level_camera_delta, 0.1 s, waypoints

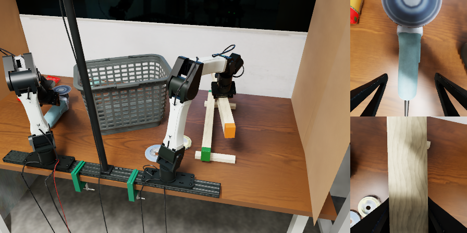R 215 675 1147, 4 89 46, 100 -4 0, 38. L -608 749 1206, 5 88 47, 100 -1 -8, 85. Camera 853, 0 56 83, 100 -1 0

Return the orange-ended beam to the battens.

R546551496502522504462 L500500500500500500501
